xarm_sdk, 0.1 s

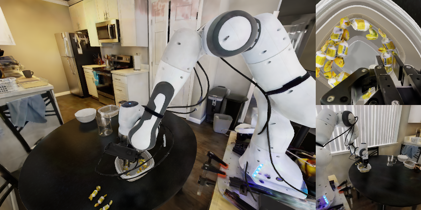R 540 283 30, 12 5 -99, 93 34 13, 21. Camera 139 592 578, 51 -76 -41, -83 -56 0
arm.set_servo_cartesian([539.8, 283.1, 29.9, 172.6, -0.3, 110.0])
arm.set_gripper_position(208)

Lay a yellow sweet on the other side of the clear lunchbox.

arm.set_servo_cartesian([541.2, 283.0, 20.9, 172.6, -0.1, 110.1])
arm.set_gripper_position(215)
